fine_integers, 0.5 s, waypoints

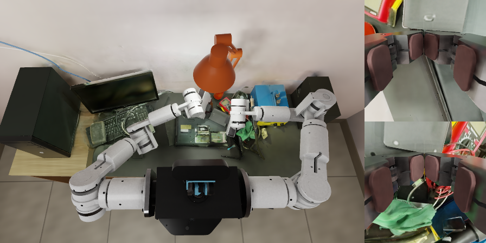R 481 -271 58, 42 -16 -89, 84 -30 45, 15. L 551 -132 52, 21 -33 -92, -86 38 -33, 15. Camera -47 45 1338, 38 1 -93, -1 -100 -1
48076,-27073,5756,22293,15784,3710,1505,55083,-13237,5198,16316,-26073,6307,1494

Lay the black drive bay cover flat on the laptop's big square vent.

47670,-27609,5506,22330,15721,3752,1461,55227,-12918,5662,16306,-26059,6322,1455
